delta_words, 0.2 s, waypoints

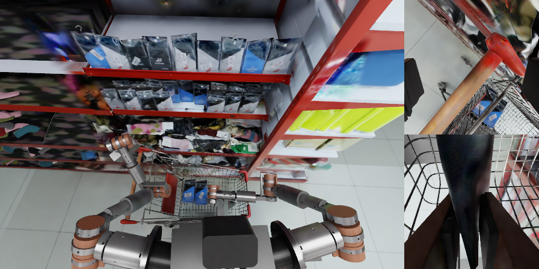R 174 1314 178, 41 91 8, 2 -10 99, 12. L -419 1008 431, -4 95 30, 76 -17 63, 72. Camera 1538, 0 88 48, 100 0 0

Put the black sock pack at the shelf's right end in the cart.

R down 4 near 1 tipaway 0 close 5 L left 1 tipaway 0
